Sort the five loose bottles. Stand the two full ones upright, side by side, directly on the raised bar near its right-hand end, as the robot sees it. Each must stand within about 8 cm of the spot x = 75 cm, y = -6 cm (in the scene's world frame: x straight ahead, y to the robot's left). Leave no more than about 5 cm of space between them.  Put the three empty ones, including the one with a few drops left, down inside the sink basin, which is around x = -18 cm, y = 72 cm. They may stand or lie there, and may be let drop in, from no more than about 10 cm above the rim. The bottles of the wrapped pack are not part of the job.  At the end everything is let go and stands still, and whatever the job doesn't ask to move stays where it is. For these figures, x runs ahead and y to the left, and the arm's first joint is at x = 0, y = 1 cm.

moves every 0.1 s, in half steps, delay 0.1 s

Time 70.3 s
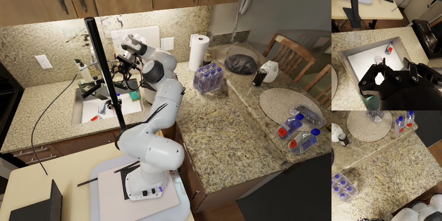C550 R412693478447570452415453525066e495627402

R513438496487502506500
R505468496491500505500
R499488496493500504500
R499496496493500504500
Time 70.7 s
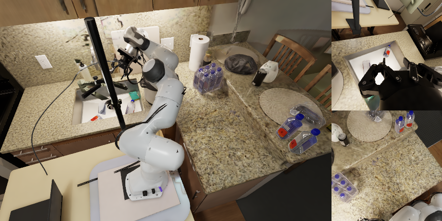C550 R414683478445567450416453528066e496625401

R499496498493500504500
R499496498493500504500
R500498500495500504500
R499500504
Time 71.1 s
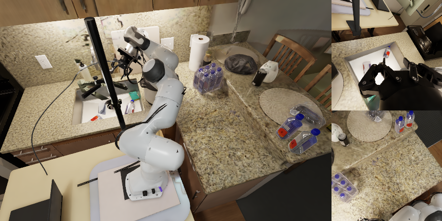C550 R414682477445566449417453528066e496625402

R497504505
R497504505
R497504503
hold
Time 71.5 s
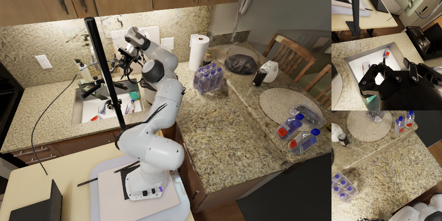C550 R414683477444565448417452529066e495626402

hold
hold
hold
hold
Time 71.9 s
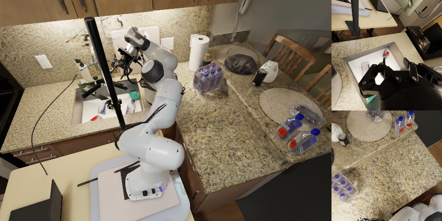C550 R414683477444564448417452529066e494627402

hold
hold
hold
hold
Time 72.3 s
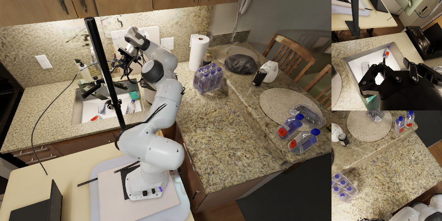C550 R414683477444565448417452529066e494627402

hold
hold
hold
hold
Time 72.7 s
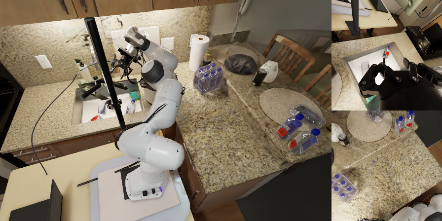C550 R414683477444565448417452529066e494627402

hold
hold
hold
hold
